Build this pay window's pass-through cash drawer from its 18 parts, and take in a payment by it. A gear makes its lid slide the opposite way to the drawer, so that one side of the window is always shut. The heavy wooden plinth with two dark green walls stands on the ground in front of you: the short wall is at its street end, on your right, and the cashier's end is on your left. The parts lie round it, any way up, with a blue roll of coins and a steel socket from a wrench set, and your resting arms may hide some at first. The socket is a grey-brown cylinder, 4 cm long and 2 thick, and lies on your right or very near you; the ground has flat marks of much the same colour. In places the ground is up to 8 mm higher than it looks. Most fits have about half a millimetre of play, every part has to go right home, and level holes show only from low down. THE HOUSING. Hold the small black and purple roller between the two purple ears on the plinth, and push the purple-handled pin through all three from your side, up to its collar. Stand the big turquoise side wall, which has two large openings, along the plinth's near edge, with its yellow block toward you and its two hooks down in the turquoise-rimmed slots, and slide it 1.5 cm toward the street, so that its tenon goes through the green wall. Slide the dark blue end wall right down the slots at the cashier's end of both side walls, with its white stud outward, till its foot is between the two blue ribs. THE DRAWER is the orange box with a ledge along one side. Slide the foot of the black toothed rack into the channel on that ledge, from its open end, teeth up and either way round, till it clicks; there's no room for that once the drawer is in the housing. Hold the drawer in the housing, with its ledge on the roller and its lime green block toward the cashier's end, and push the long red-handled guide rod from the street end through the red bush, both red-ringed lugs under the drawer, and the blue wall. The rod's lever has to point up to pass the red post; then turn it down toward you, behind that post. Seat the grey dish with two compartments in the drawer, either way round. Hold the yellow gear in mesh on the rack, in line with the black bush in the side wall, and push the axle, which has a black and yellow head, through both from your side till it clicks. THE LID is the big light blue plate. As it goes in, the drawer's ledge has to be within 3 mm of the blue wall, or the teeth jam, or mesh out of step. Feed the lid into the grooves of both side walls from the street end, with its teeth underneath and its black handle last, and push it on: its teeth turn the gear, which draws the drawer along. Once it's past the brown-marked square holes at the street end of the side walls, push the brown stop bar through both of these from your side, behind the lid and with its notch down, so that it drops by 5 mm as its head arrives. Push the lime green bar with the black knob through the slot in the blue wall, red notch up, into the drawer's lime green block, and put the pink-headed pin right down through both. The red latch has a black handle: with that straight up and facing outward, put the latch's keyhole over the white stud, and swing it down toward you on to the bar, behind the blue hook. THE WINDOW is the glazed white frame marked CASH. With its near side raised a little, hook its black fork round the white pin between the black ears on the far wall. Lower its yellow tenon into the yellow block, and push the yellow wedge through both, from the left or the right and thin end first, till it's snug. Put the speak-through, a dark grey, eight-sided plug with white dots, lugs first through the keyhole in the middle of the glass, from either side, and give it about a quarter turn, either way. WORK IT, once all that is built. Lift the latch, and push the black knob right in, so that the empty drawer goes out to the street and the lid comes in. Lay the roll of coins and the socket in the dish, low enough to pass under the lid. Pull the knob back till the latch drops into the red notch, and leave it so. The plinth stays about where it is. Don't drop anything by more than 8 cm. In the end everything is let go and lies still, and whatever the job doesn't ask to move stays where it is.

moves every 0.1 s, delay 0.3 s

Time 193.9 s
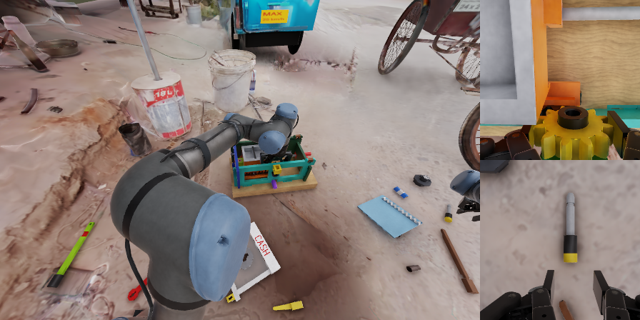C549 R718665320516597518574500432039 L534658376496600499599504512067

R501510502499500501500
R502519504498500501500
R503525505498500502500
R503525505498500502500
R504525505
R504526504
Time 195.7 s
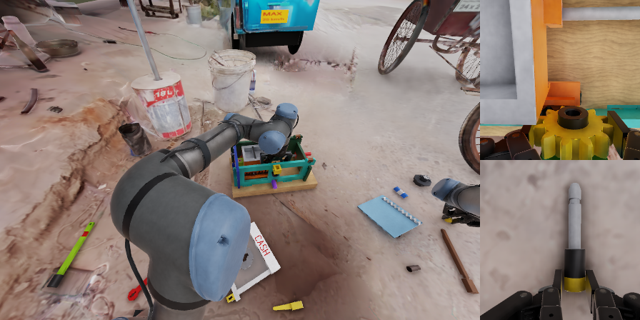C549 R721684323514598516574500432022 L534658376496600499599504512067

R500482500500500500480
R500463500
R480459514503497501490
R461471528505494502490
R441487539507492504490
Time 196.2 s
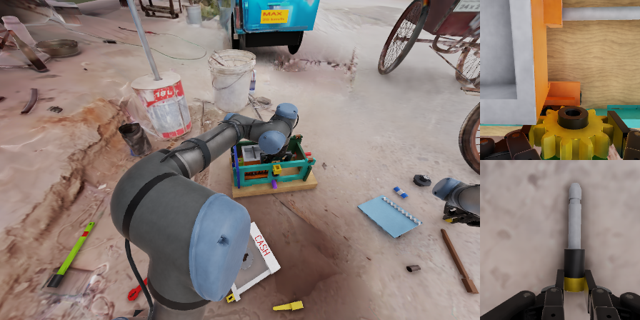C549 R720681323513598515574500432020 L534658376496600499599504512067

R439493538507492504490
R434497536507491505490
R433497533507491505490
R431496529506491506490
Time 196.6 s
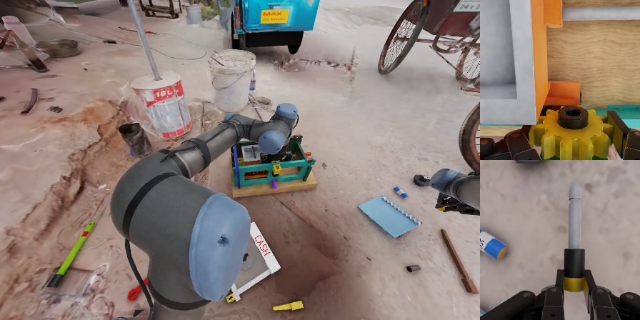C549 R706672333509597522578507438020 L534658376496600499599504512067

R431496527506491506490
R429495523506490506490
R428495520507490506490
R427495515506490506490
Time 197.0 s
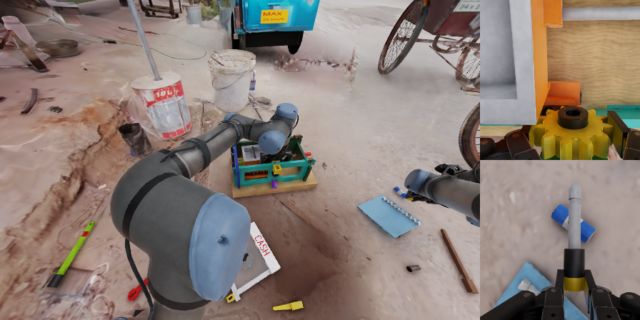C549 R681671344499595530584517448020 L534658376496600499599504512067

R427495513506491507490
R426494508505490507490
R426493505505490507490
R426493500505489507490
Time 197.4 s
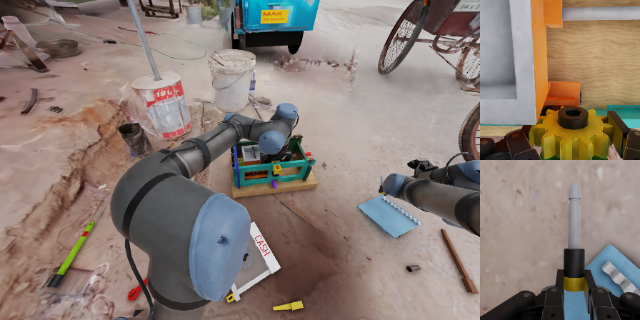C549 R654670351487592536588527461020 L534658376496600499599504512067

R426493497505490508490
R426493492505489508490
R426493489504489508490
R427492484504489508490
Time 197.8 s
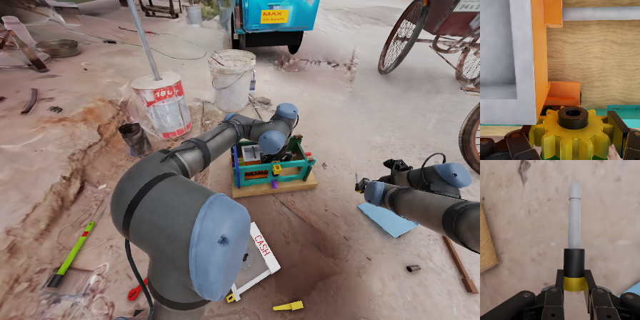C549 R627668352474588539589538475020 L534658376496600499599504512067

R428492480503489509490
R430491475503489509490
R431491472502488509490
R433490467502488509490
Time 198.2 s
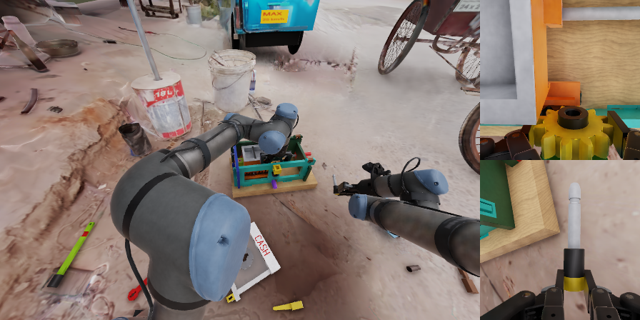C549 R600666347459583539587548489020 L534658376496600499599504512067

R435491464502488509490
R435488471501488510490
R433485480499489510490
R434481503496492509490
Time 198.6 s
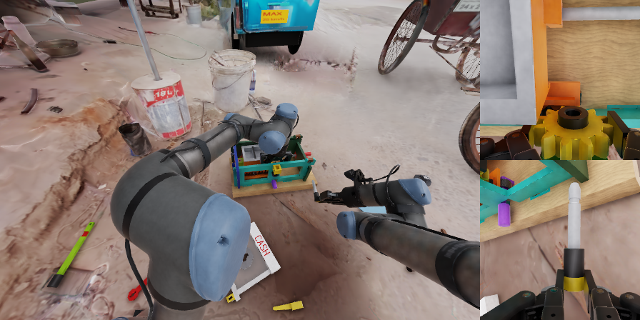C549 R574663336444576533581558503020 L534658376496600499599504512067

R437480520493495507490
R449483527493497505490
R460487519494498504490
R480494508498499502490
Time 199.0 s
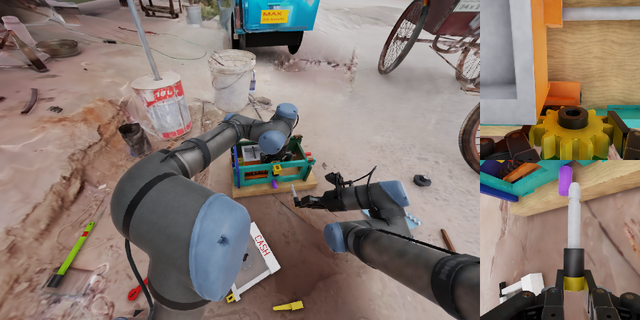C549 R550658331432570524573567511020 L534658376496600499599504512067

R491497503
hold
hold
hold
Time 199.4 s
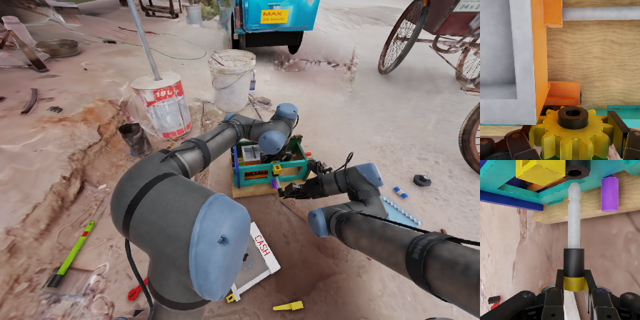C549 R537653338429568518570571508020 L534658376496600499599504512067

hold
R501499503
R501499507
R501499506
R500500503
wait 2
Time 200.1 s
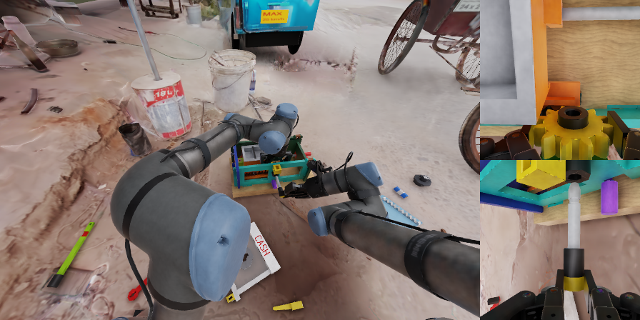C549 R538653339429568518570571509020 L534658376496600499599504512067

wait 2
R500499502
R499499503
R499500503
R499500503
R500500504
R500500504
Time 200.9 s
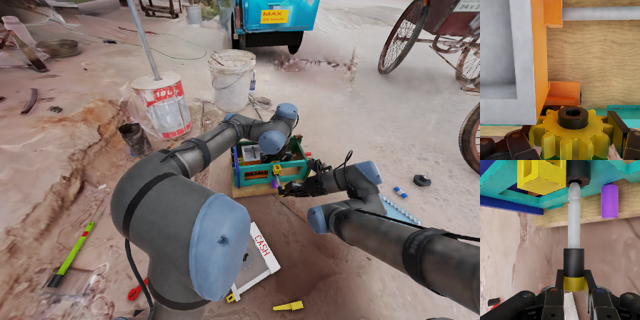C549 R537653340429568518570571509020 L534658376496600499599504512067

R500500503
R499500503
R499500506
R499500509
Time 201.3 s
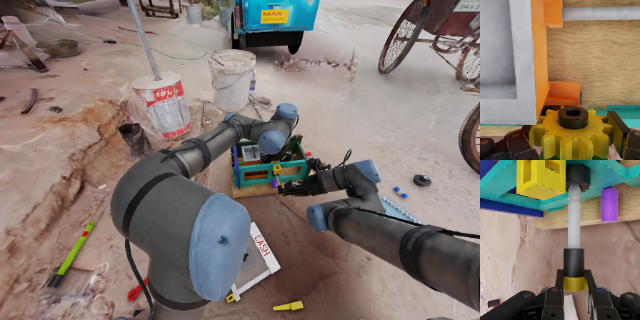C549 R537653341429568518570571509020 L534658376496600499599504512067

R499499511
R499499511
R499499511
R499500510
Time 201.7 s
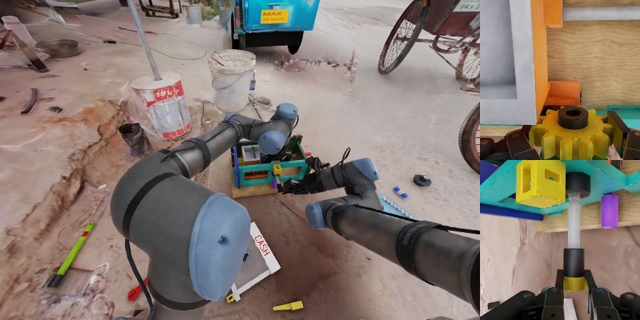C549 R537653344429568518570571509020 L534658376496600499599504512067

R499500507
R499500504
R499500503
R499500503
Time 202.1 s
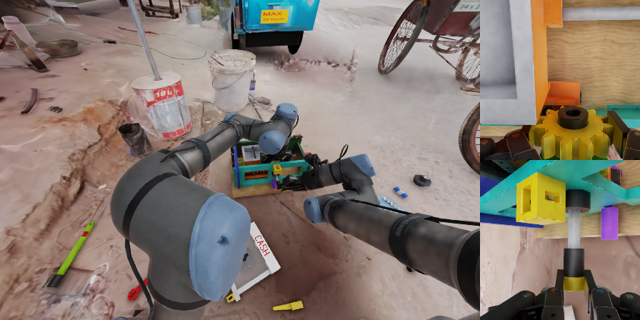C549 R537653347429568518570571509020 L534658376496600499599504512067

R500500502
hold
hold
hold
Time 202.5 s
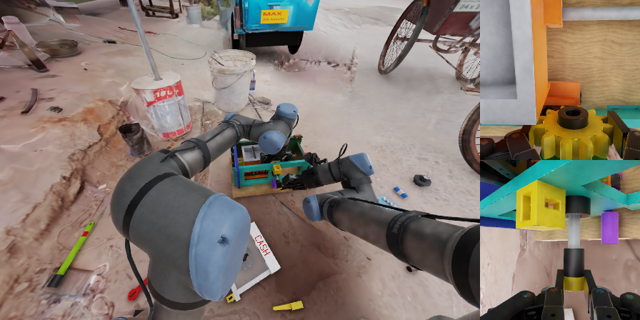C549 R536653348429568518570571509020 L534658376496600499599504512067

hold
R500500501
R500500502
R499500503
R499500504
R499500504
R500500504
R500500504
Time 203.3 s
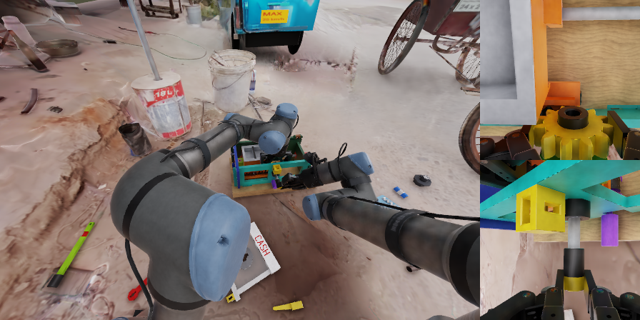C549 R536653349429568518570571509020 L534658376496600499599504512067

R500499504
R499499504
R499499504
R499500505
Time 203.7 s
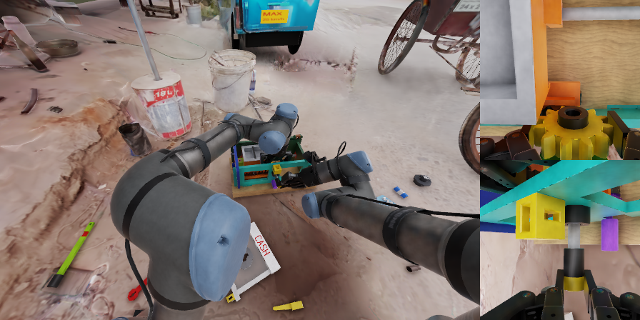C549 R536653351429568518570571509020 L534658376496600499599504512067

R500500505
R500500505
R500499504
R499499504
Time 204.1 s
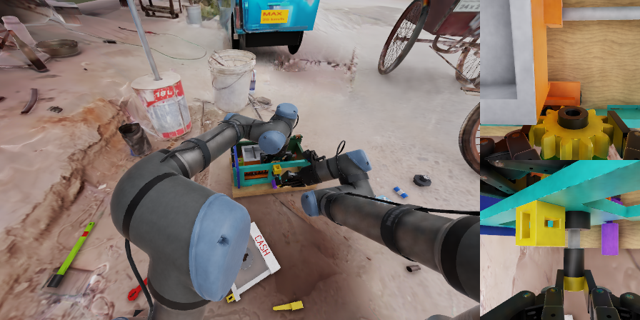C549 R536653352429568518570571509020 L534658376496600499599504512067

R500499504
R500499505
R500499505
R499499505
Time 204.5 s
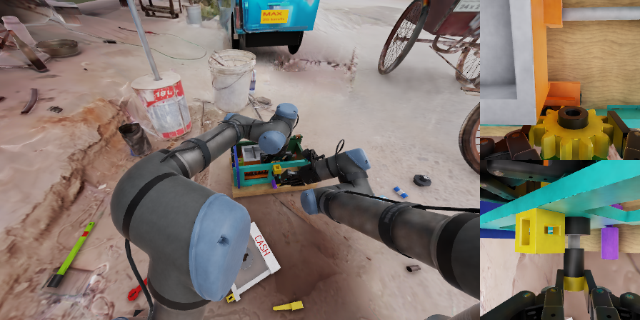C549 R536653353429568518570571509020 L534658377496600499599504512067

R499499505
R500499505
R500499505
R500499505
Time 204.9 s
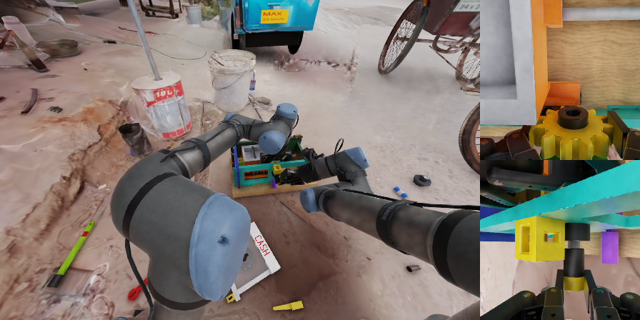C549 R536653355429568518570571509020 L534658377496600499599504512067

R499499505
R500499505
R500499504
R500500500
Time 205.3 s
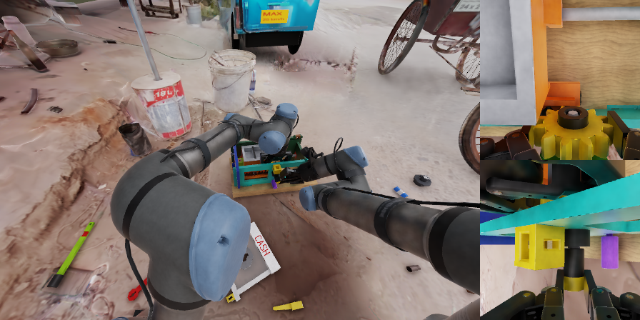C549 R536653356429568518570571509020 L534658377496600499599504512067

R500500500500500500490
hold
hold
hold
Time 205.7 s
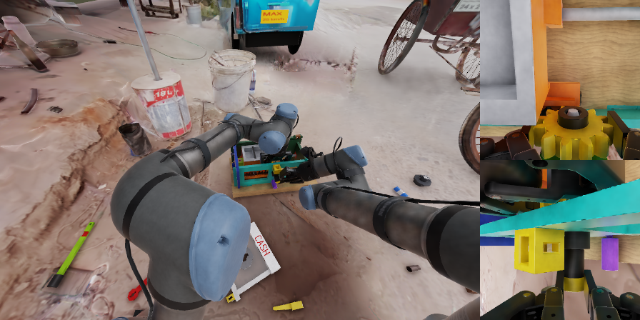C549 R535653357429568518570571508020 L534658377496600499599504512067

hold
R500500500500500500514 L500500500500500500514
R500500500500500500514 L500500500500500500505
R500500500500500500514 L500500500500500500505
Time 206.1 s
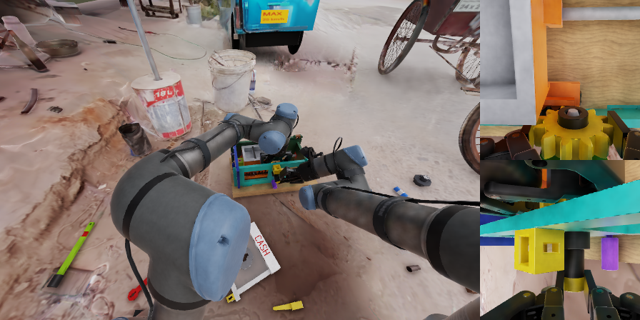C549 R535653356429568517570571508020 L534658377496600499599504512067

R500500500500500500509
hold
hold
R516485496 L501482501
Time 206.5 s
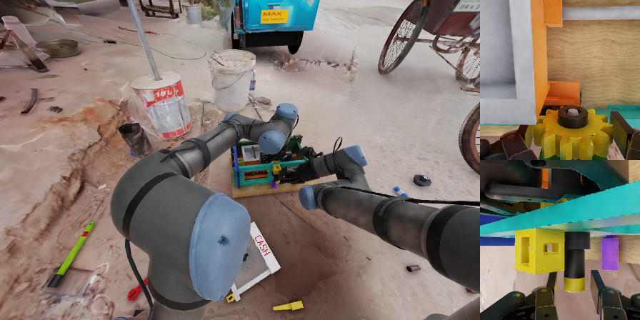C549 R535653357429568517570571508034 L534658376496600499599504512071

R531470492 L502465501
R552474499502501495500 L487451505
R561491508503501490500 L471450509
R569511515503501485500 L449459513
R569516515503500483500 L439468515
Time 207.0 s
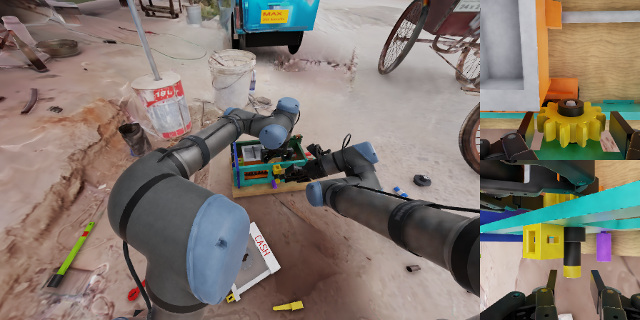C549 R543647355429568517570571508034 L534651377496600499599504512071

R570520511502499483500 L431476512
R571520508501499483500 L430476510
R572518502499498483500 L429477505
R572517499499497483500 L429478503
